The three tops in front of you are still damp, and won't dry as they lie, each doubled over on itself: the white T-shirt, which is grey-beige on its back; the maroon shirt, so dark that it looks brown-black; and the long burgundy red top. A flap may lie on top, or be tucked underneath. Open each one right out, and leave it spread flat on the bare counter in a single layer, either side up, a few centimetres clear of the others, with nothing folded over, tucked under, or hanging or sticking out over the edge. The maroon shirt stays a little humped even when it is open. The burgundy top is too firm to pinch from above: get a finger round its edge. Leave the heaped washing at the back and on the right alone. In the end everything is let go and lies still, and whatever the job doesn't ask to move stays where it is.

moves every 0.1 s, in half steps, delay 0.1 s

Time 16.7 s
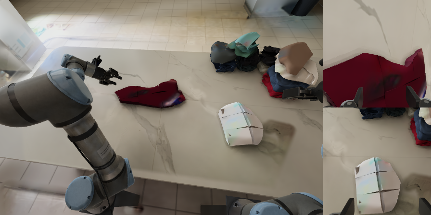C557 R614612330506586550599499489087 L419686423565573520573432511064

L479544494
L480546496
L480546496500500496500
L480548496
L480548496
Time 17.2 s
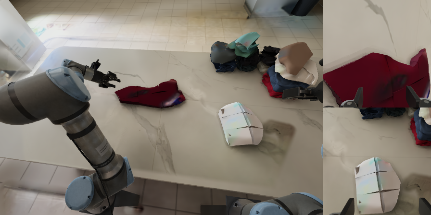C557 R614612330506586550599499489087 L416692423567571521571430510064

L482544496
L477540494
L473538492
L469536493
L467536491
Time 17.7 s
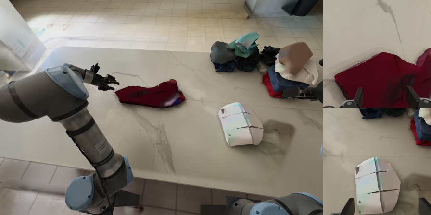C557 R614612330506586550599499489087 L412697422567571521571430510064

L465536491
L465536491
L467534491
L469514493500500500524
L471496493498500502524
